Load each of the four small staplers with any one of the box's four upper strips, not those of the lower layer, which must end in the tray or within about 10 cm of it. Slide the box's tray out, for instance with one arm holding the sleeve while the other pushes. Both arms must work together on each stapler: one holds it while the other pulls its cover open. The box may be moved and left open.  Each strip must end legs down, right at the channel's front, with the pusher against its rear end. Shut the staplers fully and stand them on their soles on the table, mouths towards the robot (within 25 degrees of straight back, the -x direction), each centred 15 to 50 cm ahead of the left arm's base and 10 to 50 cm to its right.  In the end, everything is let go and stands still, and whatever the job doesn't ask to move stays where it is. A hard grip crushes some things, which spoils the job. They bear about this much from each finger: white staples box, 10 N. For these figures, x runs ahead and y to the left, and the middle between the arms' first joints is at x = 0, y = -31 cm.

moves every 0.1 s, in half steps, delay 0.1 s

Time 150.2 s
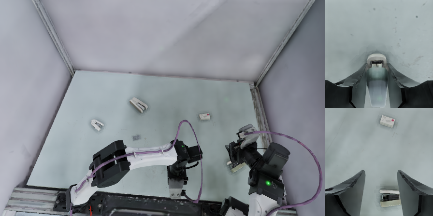C557 R573682331470541586591485539049 L520731312506598482400506497027

L498500496
L498498496
L498500496
L498500496
L498500496
L498500496
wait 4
R493496512506492498500 L500500498
R483492525510486497500 L500504500
R470494540514476497500 L500504500
R457500550512470501500 L498508498
R439510559512460503500 L498508498
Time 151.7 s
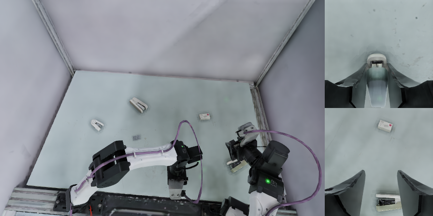C557 R573680334468539586589481542049 L520731312506598482400506497027

R429518564510456505500 L498508498
R440518547508464506500 L498506500
R434524542508462508500 L498506498
R428528538508462508500 L498506500
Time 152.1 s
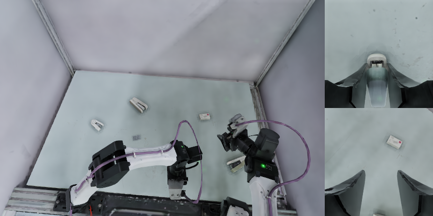C557 R565682344453536581581481556049 L520731311506598482400506497027

R420528536506458508500 L498506500
R412534535505456510500 L500506498
R412540531501458510500 L498506498
R411534527503458510500 L498506500
